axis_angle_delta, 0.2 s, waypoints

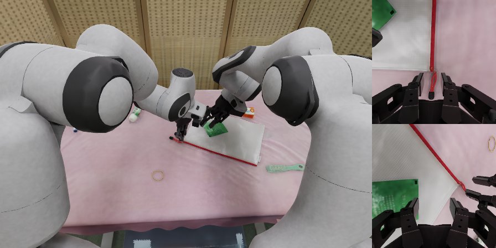R 569 -114 68, -20 51 -83, -31 77 55, 50. L 512 -2 59, -1 -1 -100, -95 32 0, 28. Camera -56 7 795, 65 -2 -76, -1 -100 3

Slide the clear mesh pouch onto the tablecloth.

right position: 0.3 0.5 -0.2; rotation: 0.31 0.30 -0.90 1.5; gripper: 5.0
left position: 0.3 -0.1 -0.6; rotation: 0.77 -0.11 0.63 0.9; gripper: 2.8
